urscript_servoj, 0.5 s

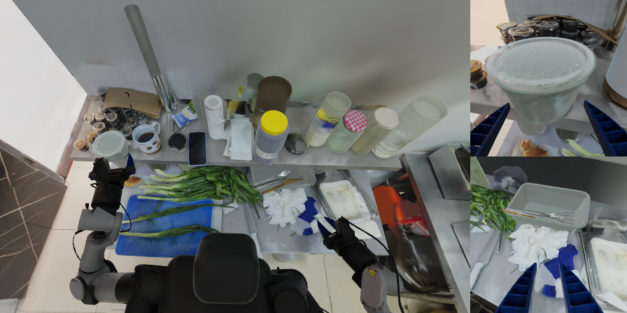R joints 62 -49 -69 -130 56 -57 43, 244 -410 249, 75 32 -59, 40 -92 2, 31. L joints -2 57 38 -136 -140 -72 -119, 451 441 365, 95 18 -25, 19 -98 0, 102. Camera 43 -39 1222, 45 0 -89, 2 -100 1
servoj([1.0794, -0.8485, -1.2104, -2.2750, 0.9832, -0.9890, 0.7481]) # right
rq_move(179) # right
servoj([-0.0436, 0.9938, 0.6714, -2.3727, -2.4392, -1.2484, -2.0726]) # left
rq_move(0) # left

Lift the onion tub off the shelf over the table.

rq_move(180) # right
servoj([-0.1064, 1.0459, 0.5588, -2.2680, -2.4893, -1.1860, -2.0980]) # left
